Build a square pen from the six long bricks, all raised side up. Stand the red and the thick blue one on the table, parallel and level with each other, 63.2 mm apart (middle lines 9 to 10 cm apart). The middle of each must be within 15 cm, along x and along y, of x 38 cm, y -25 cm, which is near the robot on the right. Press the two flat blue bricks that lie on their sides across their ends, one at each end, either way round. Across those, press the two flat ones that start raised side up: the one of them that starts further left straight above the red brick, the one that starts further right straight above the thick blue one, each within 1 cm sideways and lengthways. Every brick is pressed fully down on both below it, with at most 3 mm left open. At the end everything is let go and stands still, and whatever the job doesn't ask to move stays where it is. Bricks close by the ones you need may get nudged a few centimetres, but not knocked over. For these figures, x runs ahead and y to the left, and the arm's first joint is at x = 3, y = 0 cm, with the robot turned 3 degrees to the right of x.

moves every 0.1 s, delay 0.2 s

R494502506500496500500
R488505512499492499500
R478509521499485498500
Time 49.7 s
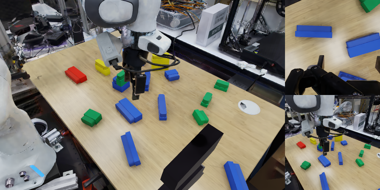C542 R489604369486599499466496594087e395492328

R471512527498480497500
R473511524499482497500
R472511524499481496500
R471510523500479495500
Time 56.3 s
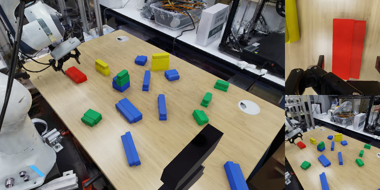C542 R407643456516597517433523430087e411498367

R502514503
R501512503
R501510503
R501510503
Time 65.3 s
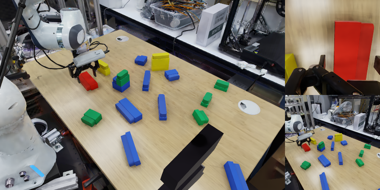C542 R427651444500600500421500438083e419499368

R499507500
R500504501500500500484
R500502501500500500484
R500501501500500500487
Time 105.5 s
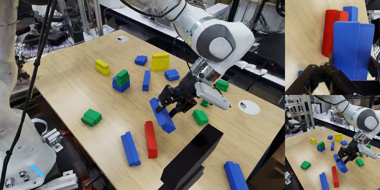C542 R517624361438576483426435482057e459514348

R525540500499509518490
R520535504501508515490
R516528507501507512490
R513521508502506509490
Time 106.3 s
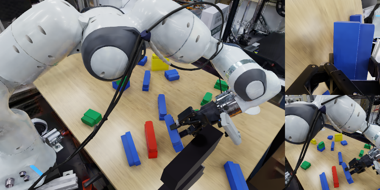C542 R528640354419556486444417494057e481547348

R499515509503503503490
R499515509503503503490
R499516509503503503490
R498517509503503503490
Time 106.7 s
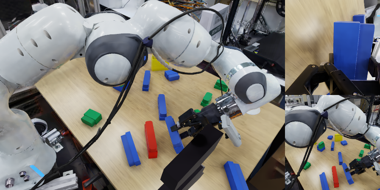C542 R528642354418556486444417494057e482550348

R498515509503503503490
R498513509503503503490
R498510509503503502490
R498509509503503502490
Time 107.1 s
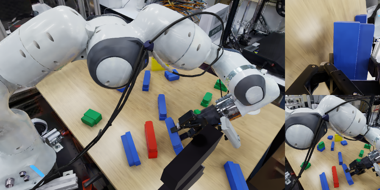C542 R528644354418555486445417494057e483552348

R498509509503503502490
R498509509503503502490
R499508507503503502490
R499506504502502502490
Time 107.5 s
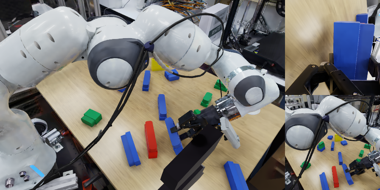C542 R528644356418555487445417494057e483553348

R499503502
hold
R500498501
R500497501
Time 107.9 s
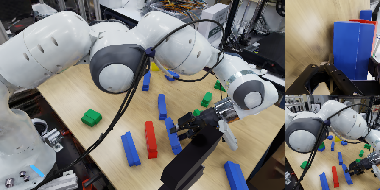C542 R528647356417554489446416493057e483555348

R500497501
hold
hold
hold
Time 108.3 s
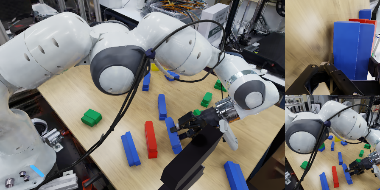C542 R528646357417554490446416493057e484556348

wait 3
R499501499
R499502498500501500490
R499503498
R499505498
R499507499
R499508500
R500508501
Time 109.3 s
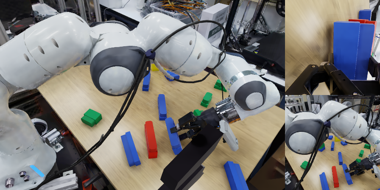C542 R528646356416554490446416494057e484556347

R500508501
R501506501
R502505501
R502505501
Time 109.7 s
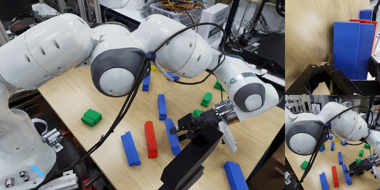C542 R527647356416553490447415494057e484557347

R502504501
R502504501
R502504501
R502504501
R502503501
R502502501
R501502501
R501502501
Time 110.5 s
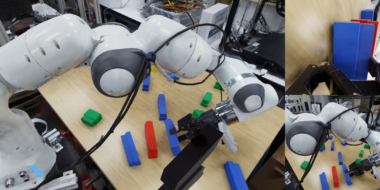C542 R528648356416554490447416494057e484557347

R501502501
R501502501
R501502501
R501502501
R501502501
R501502501
R501502501
R501501501
R501499501
R502498501
R502496501
R503496502
R503496501
R502497501
R501497500
R500497500
R500497500
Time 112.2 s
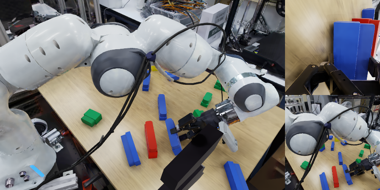C542 R529648357417555491446416494057e484557347

R500497499
R500498499
R499500499
R499501499
R499503498
R499504498
R499505498
R499505498
R499505498
R499505498
R499505498
R499505498
R499505498
R499505498
R499505498
R499505498
R499505498
R499505498
R499505498
R499505498
R499505498
R499503498
R499500498
R499500498499500501514
R499500498499500501510
R499500498499500501510
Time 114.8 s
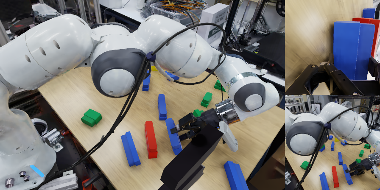C542 R529648357417555491445416493057e484557347

R499500498499500501505
hold
hold
hold
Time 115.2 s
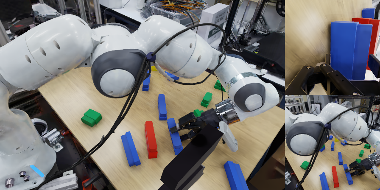C542 R529648357417554491446416494067e484557347

hold
hold
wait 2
R500500499
R501499499
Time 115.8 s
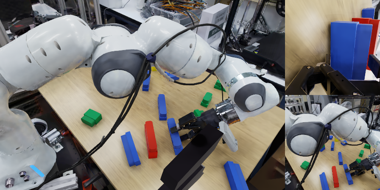C542 R529648357416554491446416494067e484558347

R503496499
R505494499
R510491500
R513488500
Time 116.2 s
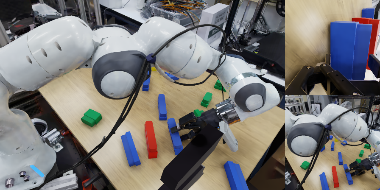C542 R529648357416554491446416494067e484559347

R512486500
R511484500
R507486499
R504488499
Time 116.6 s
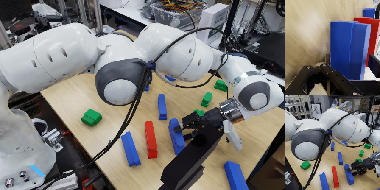C542 R532647357417555491445417494067e485564347

R501489499
R499489499
R498488499
R498487499
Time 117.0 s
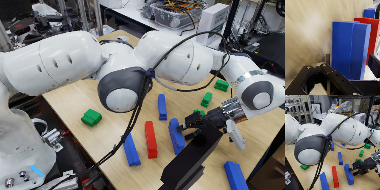C542 R534647357417555491445417494067e485569347

R499489499
R499492499
R499496499
R499498499
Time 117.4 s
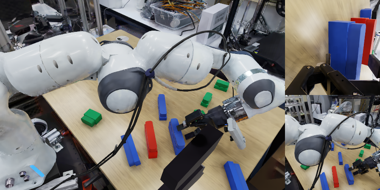C542 R534645357417554491446416494067e485569347

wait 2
R500495500500500497500
R502490500501500493500
R506485496502500486500
R508478492502500480500
R508475484503500477500
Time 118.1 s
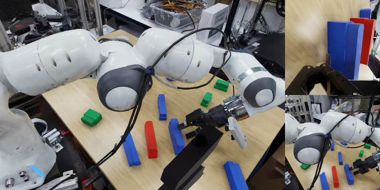C542 R536644357419559491442419494067e484562347

R506475478503499476500
R507484470501498480500
R510493465500497484500
R513501467500497487500
